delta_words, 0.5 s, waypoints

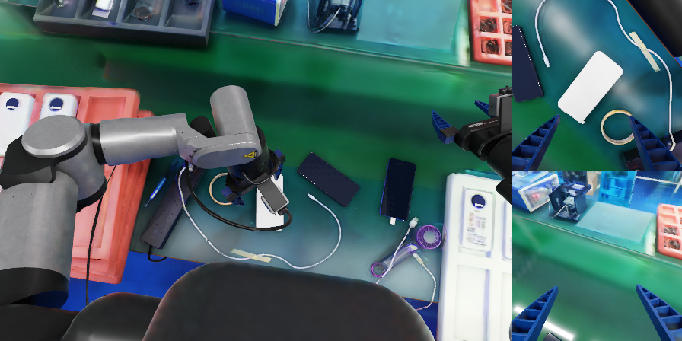R 468 772 333, -19 58 80, 97 -1 24, 102. L 6 826 162, 14 97 -20, -79 -1 -61, 93. Camera 948, 0 97 24, 100 0 0

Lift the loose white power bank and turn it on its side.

L right 29 down 21 near 22 tipaway 10 cw 28 tipleft 4 close 1
